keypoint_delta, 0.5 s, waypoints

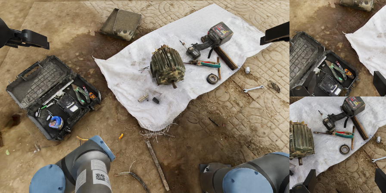R 363 307 306, -1 86 50, 100 2 -1, 88. L -335 323 318, -1 86 51, 100 4 -4, 87. Camera 746, -1 91 42, 100 1 0

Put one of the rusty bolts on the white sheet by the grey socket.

L660585486445488533491464526
